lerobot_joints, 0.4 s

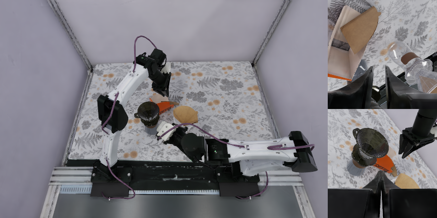R joints 85 66 49 5 44 -22, 151 24 289, 74 65 -16, 63 -60 49, 0. L joints -29 124 126 -72 18 -10, 371 31 189, 12 -43 -89, -40 -84 35, 18. Camera -162 6 947, 50 4 -86, 1 -100 -4
{"right_j1.pos": 85.1, "right_j2.pos": 65.6, "right_j3.pos": 48.6, "right_j4.pos": 5.5, "right_j5.pos": 44.3, "right_j6.pos": -22.1, "right_grip.pos": 0, "left_j1.pos": -29.5, "left_j2.pos": 124.4, "left_j3.pos": 126.0, "left_j4.pos": -72.0, "left_j5.pos": 18.2, "left_j6.pos": -10.3, "left_grip.pos": 20}

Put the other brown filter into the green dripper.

{"right_j1.pos": 85.1, "right_j2.pos": 65.6, "right_j3.pos": 47.8, "right_j4.pos": 6.1, "right_j5.pos": 44.4, "right_j6.pos": -22.1, "right_grip.pos": 0, "left_j1.pos": -36.1, "left_j2.pos": 126.7, "left_j3.pos": 123.8, "left_j4.pos": -61.6, "left_j5.pos": 9.8, "left_j6.pos": 12.5, "left_grip.pos": 23}
